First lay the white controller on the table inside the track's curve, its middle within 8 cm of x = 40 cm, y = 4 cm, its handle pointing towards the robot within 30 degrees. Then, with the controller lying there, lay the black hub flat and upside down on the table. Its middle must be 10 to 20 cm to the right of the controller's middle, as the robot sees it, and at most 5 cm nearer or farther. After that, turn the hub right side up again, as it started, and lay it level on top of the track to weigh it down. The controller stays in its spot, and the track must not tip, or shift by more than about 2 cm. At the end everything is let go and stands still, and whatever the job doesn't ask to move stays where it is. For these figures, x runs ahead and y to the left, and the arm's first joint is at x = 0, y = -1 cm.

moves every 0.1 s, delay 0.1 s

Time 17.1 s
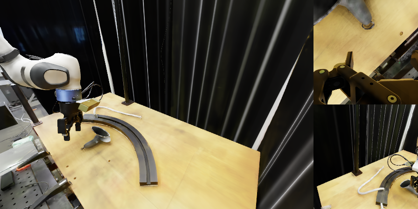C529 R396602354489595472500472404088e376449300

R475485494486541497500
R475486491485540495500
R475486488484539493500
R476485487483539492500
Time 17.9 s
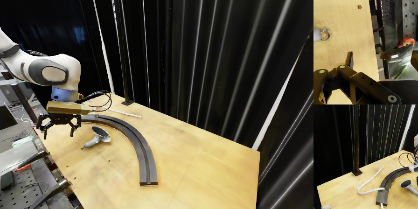C529 R386599346477588459430456444088e374449300

R477486484481539493500
R477488483482538490500
R477489481482537488500
R476490478481535486500
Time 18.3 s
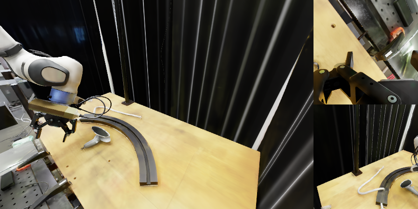C529 R381598340468583454409459489088e374449300

R476490475479534485500
R477489473477533487500
R477489473476532489500
R477491474476530492500
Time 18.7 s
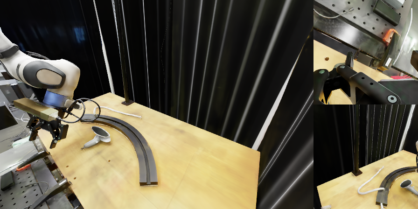C529 R377597333465578448407477528088e373448300

R476493475477528495500
R473499477479524498500
R471504477482521500500
R471508480486516501500
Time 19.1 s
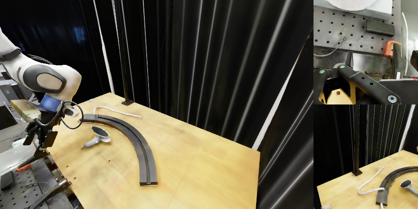C529 R373597325458571443416493554088e376449301

R472509481489512501500
R477507487492509501500
R482506492495506501500
R487503497497504501500
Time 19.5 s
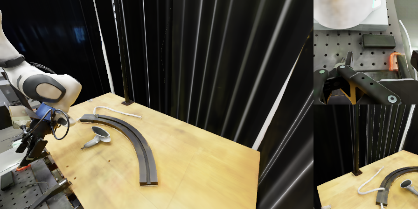C529 R368600319453565441422500562088e381451303

R490501500
R492500502
R493499502
R493499502
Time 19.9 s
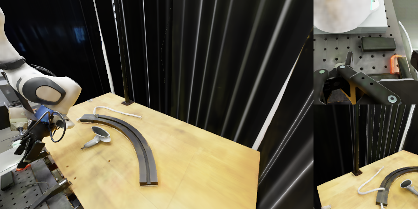C529 R367601319452565441423501563088e382451304

R494499502
R495499502
R496499501
R498499501
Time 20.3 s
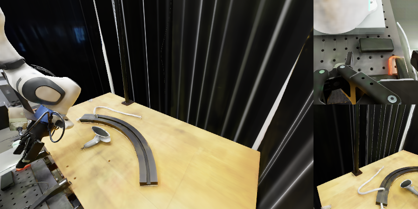C529 R365601319451564441423501564088e382451304

hold
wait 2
R498503498
R496507495
R492515490
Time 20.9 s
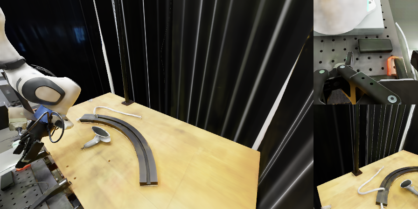C529 R365601319451564441423500564088e382452304

R489522486501500500500
R491520487
R492520487
R494518488
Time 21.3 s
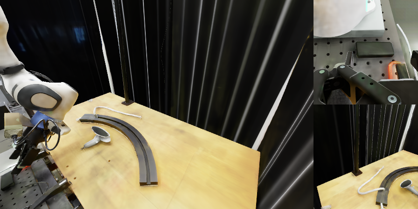C529 R361606316449564442424498565088e385453306

R496517488
R498514490
R499512491
R500511492
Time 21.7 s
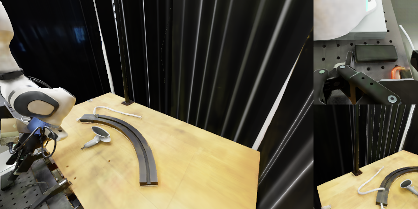C529 R359609313449564442424498565088e389455308

R500510492
R499510492
R500509493
R501509493
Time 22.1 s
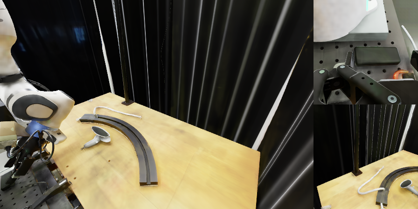C529 R357611312449564442424498565088e390456309

R501508493
R502507494
R503505495
R504504496
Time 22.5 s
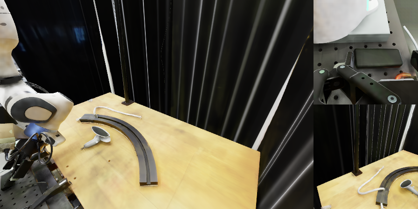C529 R357613311449564442424498565088e391457310

R504504497
R504504497
R504504497
R503503497
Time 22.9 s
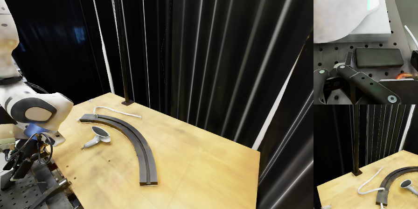C529 R357613311450564442424499565088e392457310

R502502498
hold
hold
hold
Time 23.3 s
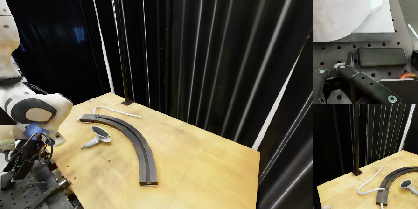C529 R358614310451564441423500564088e392458310

hold
R500499500500501500460
R500499500500501500460
R500499500500501500460
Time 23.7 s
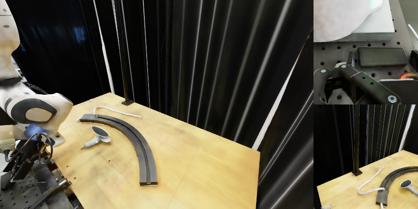C529 R358614310451564441424500564075e392458310

R500499500500501500460
R500499500500501500460
R500499500500501500460
R500499500500501500460
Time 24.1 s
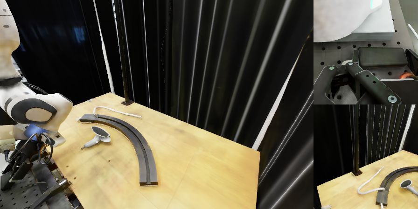C529 R358614310451564441424500564072e391457310

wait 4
R501493502
R503487504
R509472509501500501490
R514458514
R524454520505498503490
R532455525510496503490
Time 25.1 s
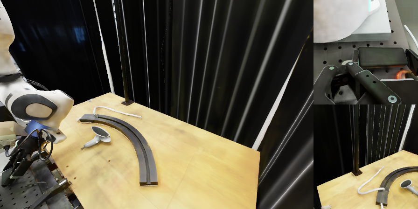C529 R360608313451565442424500565072e386454307

R533462524511496504490
R535468523513494506490
R535474524515493508490
R531479522515494509490
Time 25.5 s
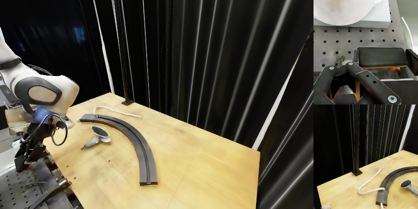C529 R371601320453571447420492560072e378450301

R532483520517493509490
R533486518519492509490
R534489517522490509490
R535491517524489509490
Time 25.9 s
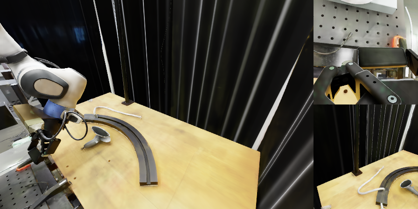C529 R381599326453576456417478550072e376449298

R536494517525488509490
R536495517525488510490
R536497516525487508490
R535499516526486507490
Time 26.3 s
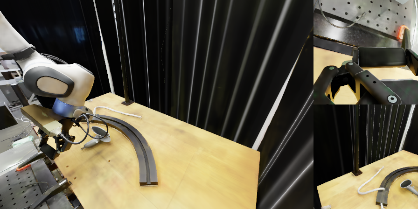C529 R392599329452581467414462533072e377448296

R534501515526486505490
R533502514527486504490
R533503514527485504490
R533504513527485504490
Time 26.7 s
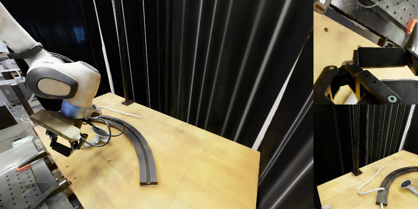C529 R402600332453586480412454511072e379448294

R534504513527485504490
R534505514527486505490
R535506514527486505490
R535506514527485505490
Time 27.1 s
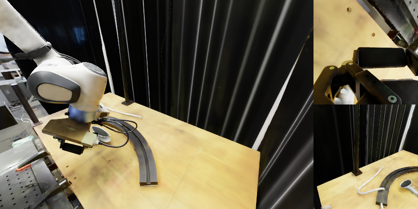C529 R410601334453588492413452490072e382449293

R535507514527484502490
R534507514526484500490
R533507514526484498490
R532507514526484496490
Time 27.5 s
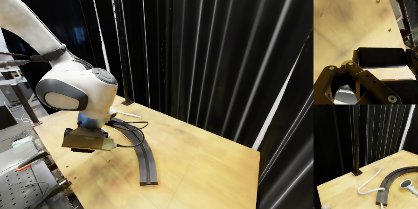C529 R420604336452588506417458463072e390451291

R532507513526485496490
R532506512526486497490
R532506512526486498490
R533506513526487499490
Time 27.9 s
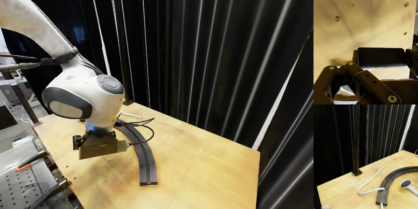C529 R428606338454587519423471444072e397454289

R534510515527487499490
R535512517527488499490
R533516518525490500490
R529517518522492500490
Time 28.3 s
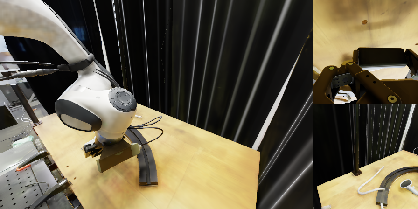C529 R438610339454583530429486431072e406459286

R524516519519493500490
R517510518515495500490
R513508516513497500490
R510506515511498500490
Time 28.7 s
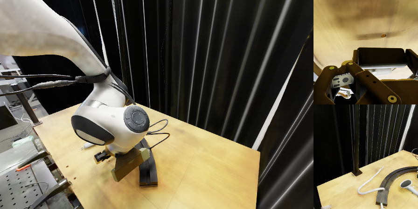C529 R442616341452580537433494426072e415465284

R509505513509498500490
R508503511508499499490
R507504510507499499490
R506504509507499499490e511511487
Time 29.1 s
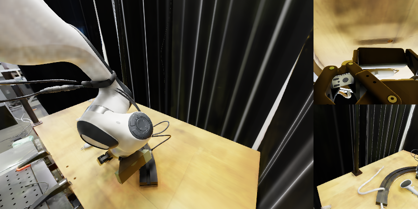C529 R443618342451579538434495425072e418468283

R506503509506500499490e510510486
R506503508506499500490
R506503506505499500490
R506502505505499500490
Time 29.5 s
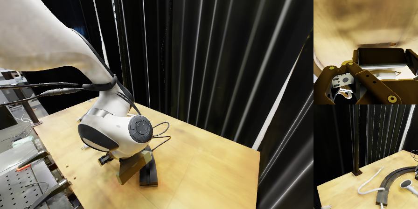C529 R443620342451578540434497425072e419470282

R505501506504499499490
R505500506504499499490
R505500506504499499490e506506490
R505500506504499499490
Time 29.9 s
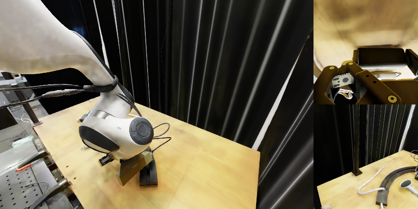C529 R444620343451578540434497425072e420470281

R504500505504499499490
R504500504503500500490
R503500503
R502500502
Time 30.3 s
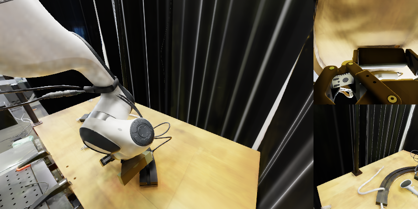C529 R445620344452577542433499425072e421471279

hold
hold
hold
hold
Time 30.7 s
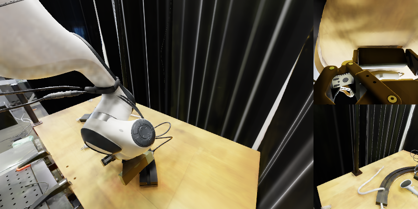C529 R445620344452577542434500425072e422472279

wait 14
R499499499500499500516
R499499499500499500516
R499499499500499500516
R499499499500500500510
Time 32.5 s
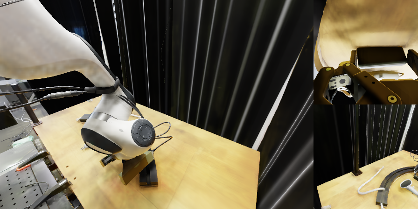C529 R445620344452577542434500425087e422472279

hold
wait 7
R502495498
R503491496499500499500
R507482493496500496500
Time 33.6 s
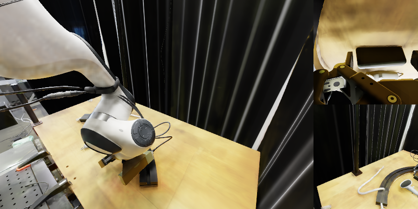C529 R445620344451577542434500425088e421471279

R510474490493500494500
R508474491488499490500
R504476493483499488500
R498483498479499486500
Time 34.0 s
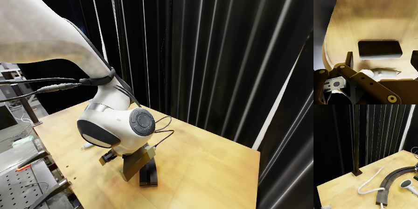C529 R448613342456582536436500423088e415465282

R496489501476499484500
R495493503475500482500
R496495503475500482500
R497495503476501481500
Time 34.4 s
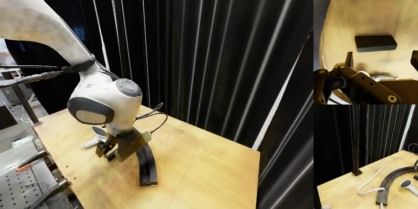C529 R446611342467593517439492422088e406459289

R499495503477502481500
R500495505478503481500
R500495506479503481500
R500497508482503479500
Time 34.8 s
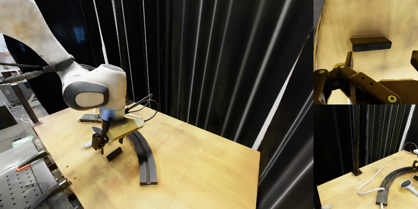C529 R444609343485598489438482424088e397456298

R500499508483503478500
R499502507486503476500
R498503507487502475500
R498504507488501475500
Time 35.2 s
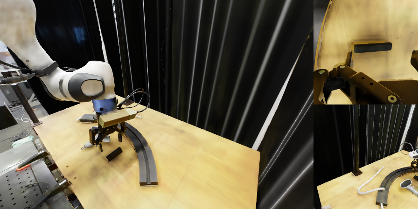C529 R444609344508596472435484426088e392455304

R497505507488501475500
R498506508489501476500
R498508509489500476500
R499510510488499476500
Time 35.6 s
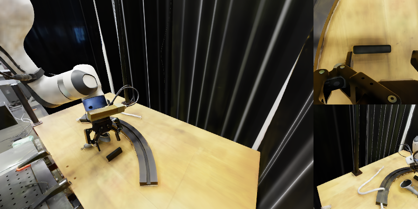C529 R442609344531586460433490427088e389456310

R501511512488498476500
R503514513489498477500
R505517513490498479500
R508523509494499484500
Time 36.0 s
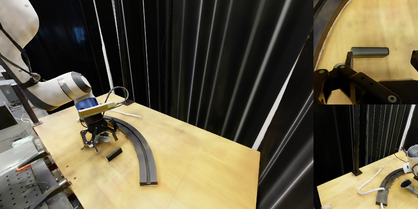C529 R441609344550571451434495425088e387460318

R511527506497499489500
R512525505499500493500
R512523504501501496500
R510520505502501497500
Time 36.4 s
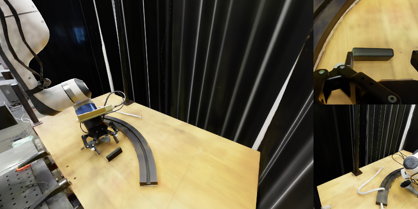C529 R443613343556564448434497425088e388464325

R508519506502500498500
R506519505502500498500
R505519506503500498500
R505520506503500498500
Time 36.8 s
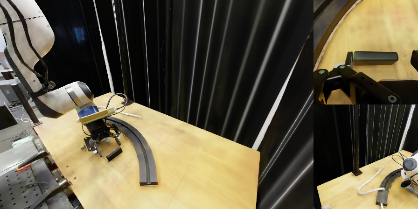C529 R445615342557563447434497425088e389466326

R505520506503500499500
R504519507503500499500
R502517508504500499500
R501516509504500499500
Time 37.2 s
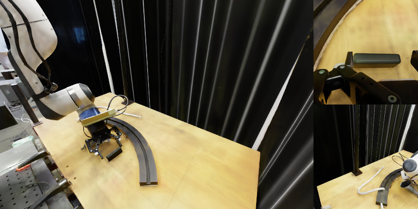C529 R446617341557563447434497425088e390467327

R500514509504500500500
R500514509504500500500
R500514509504500500500
R500513508504500500500
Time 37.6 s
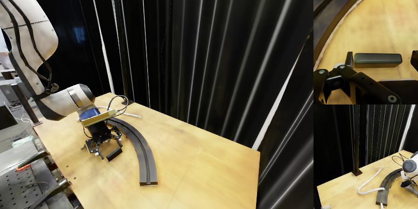C529 R446617342558563448434498425088e391468328

R499511506
R500507503
R500503501
hold
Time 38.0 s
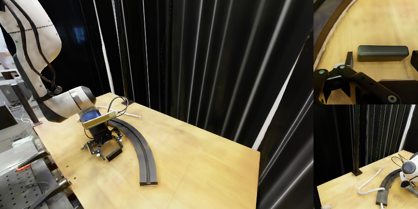C529 R446621343558564449434500425088e392470329

R500498500
R500497499
R500497499
R499497500
R499497500
R499497500
R499497500
R499498500
R499498499
R499499498
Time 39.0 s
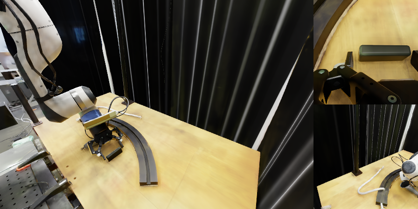C529 R446620344557564449434500425088e392470329

R499499498
R499499498
R499499498499500500460
R499499498499500500460
R499499499499500500460
R500499499499500500460
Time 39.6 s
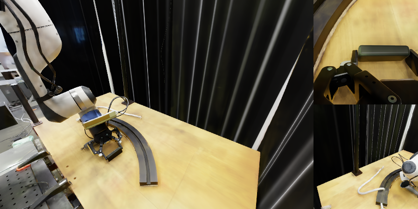C529 R446620343557564449434500425073e392470329

R500499499499500500460
R500499499499500500460
R500499499499500500460
hold
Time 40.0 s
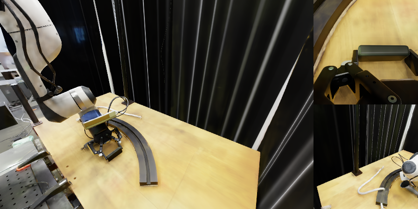C529 R446620343557564449434500425073e392469329

hold
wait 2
R500496500501501502490
R500492500503501505490
R499486500507502511490
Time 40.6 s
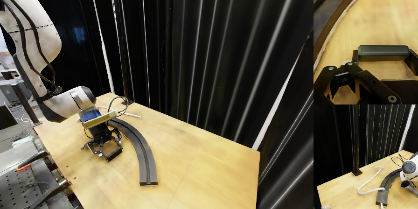C529 R446620343557565449434499425073e392468327

R498480501511503516490
R498481501515504520490
R497483501517504522490
R496488501518504524490
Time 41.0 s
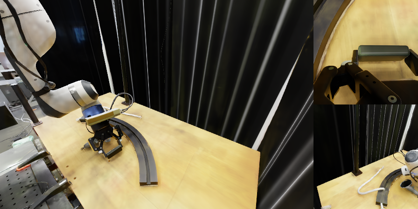C529 R447615343542578454432494427073e393463319

R495493502517503524490
R495496504517503524490
R495498505517502523490
R496498506518502523490
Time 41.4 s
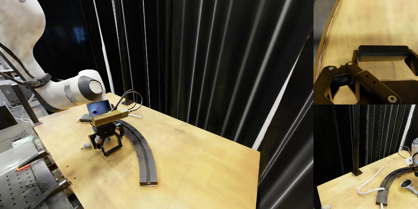C529 R445613342518592465431486429073e395458308

R497498506518501523490
R499498507519501521490
R500499507520500519490
R501500508522500517490
